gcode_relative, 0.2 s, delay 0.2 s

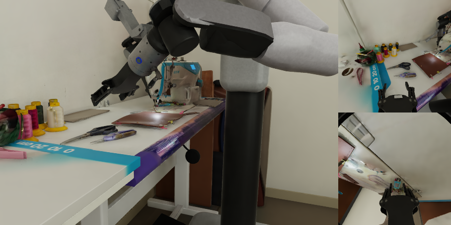R 436 -243 32, -33 -31 -89, 79 -60 -9, 38. L 257 424 135, 75 -32 -58, -38 -93 3, 70. Camera -122 987 224, 37 -91 -19, -93 -37 0

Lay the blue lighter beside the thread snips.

T1 G91 G1 X-0.2 Y-1.2 Z-1.7 A0.0 B0.0 C0.0 S37.8
